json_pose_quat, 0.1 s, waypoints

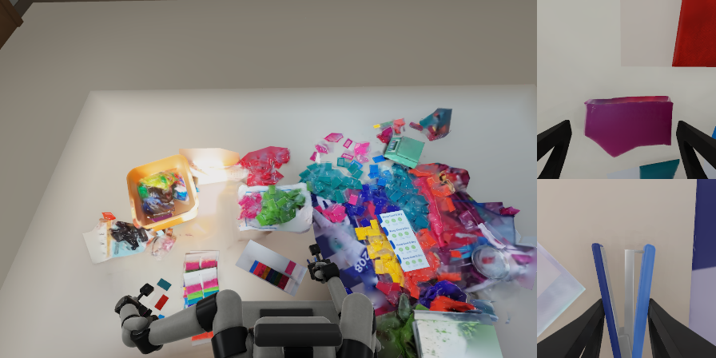R 368 -151 18, 35 11 -93, 30 -96 0, 34. L 180 625 14, 0 0 -100, -50 -87 0, 83. Camera -89 49 1465, 55 1 -83, 0 -100 -2
{"right": {"position": [0.368, -0.151, 0.018], "rotation": [0.030, -0.971, -0.147, -0.187], "gripper": 0.034}, "left": {"position": [0.180, 0.625, 0.014], "rotation": [0.001, 0.966, -0.257, 0.000], "gripper": 0.083}}

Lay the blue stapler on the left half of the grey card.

{"right": {"position": [0.370, -0.150, 0.018], "rotation": [0.026, -0.971, -0.149, -0.187], "gripper": 0.014}, "left": {"position": [0.181, 0.624, 0.014], "rotation": [0.002, 0.965, -0.261, 0.003], "gripper": 0.084}}
